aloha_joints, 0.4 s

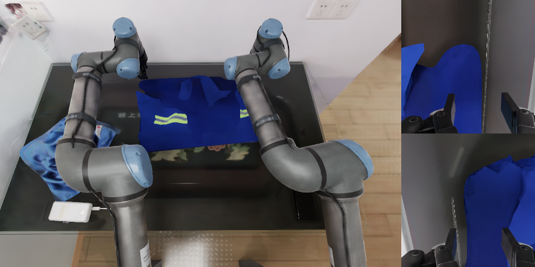R joints -78 -151 -33 -76 89 106, 917 -243 104, 18 2 -98, -98 9 -18, 50. L joints -84 -151 -31 -76 90 -88, 928 261 109, 21 2 -98, 98 5 21, 51. Camera 229 -2 920, 42 0 -91, -1 -100 0
[-1.472, -2.644, -0.547, -1.318, 1.570, -1.539, 0.58, -1.357, -2.628, -0.572, -1.326, 1.553, 1.854, 0.57]

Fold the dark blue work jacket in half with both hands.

[-1.472, -2.555, -0.662, -1.291, 1.570, -1.540, 0.57, -1.354, -2.544, -0.682, -1.302, 1.552, 1.857, 0.57]
